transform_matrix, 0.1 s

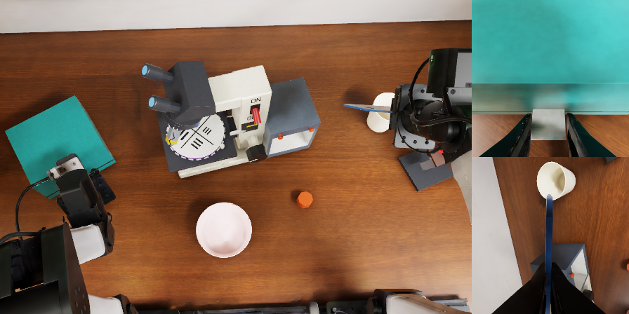R 348 -268 262, 54 -3 -84, -84 9 -54, 4. L 314 373 31, 66 40 -64, 52 -86 0, 33. Camera 24 44 888, 37 -3 -93, -4 -100 1
right matrix: -0.090 -0.836 0.541 0.348 -0.996 0.089 -0.030 -0.268 -0.023 -0.541 -0.841 0.262; gripper: 0.004
left matrix: 0.547 0.515 0.660 0.314 0.326 -0.857 0.399 0.373 0.771 -0.003 -0.637 0.031; gripper: 0.033

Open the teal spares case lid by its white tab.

right matrix: -0.090 -0.836 0.541 0.348 -0.996 0.088 -0.030 -0.267 -0.023 -0.541 -0.841 0.262; gripper: 0.000
left gripper: 0.027
